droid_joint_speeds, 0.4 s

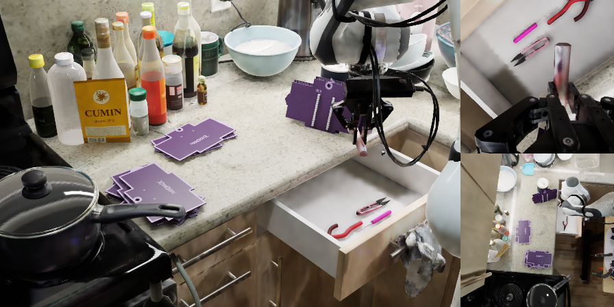R joints -17 28 -16 -114 11 140 -1, 511 -325 51, -3 -1 -100, 60 80 -2, 18. Camera -243 638 764, 66 -52 -54, -62 -78 0

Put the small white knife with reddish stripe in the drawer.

[-0.27, 0.01, 0.05, -0.01, -0.02, 0.02, -0.67, 1.00]
